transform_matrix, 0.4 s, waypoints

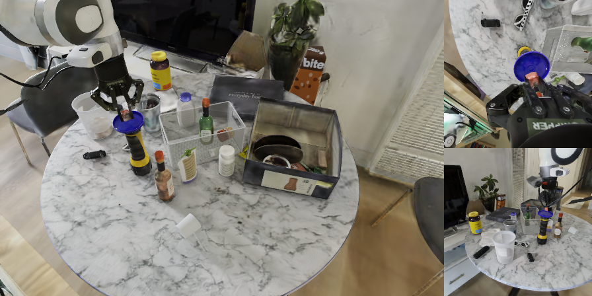R 491 111 239, -3 -14 -99, 86 -51 4, 24. Camera 133 -467 742, 58 41 -70, 60 -80 2
matrix: 0.510 0.860 -0.032 0.491 0.850 -0.509 -0.136 0.111 -0.133 0.042 -0.990 0.239; gripper: 0.024

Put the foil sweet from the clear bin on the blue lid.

matrix: 0.521 0.854 -0.005 0.501 0.846 -0.517 -0.126 0.113 -0.111 0.061 -0.992 0.229; gripper: 0.000
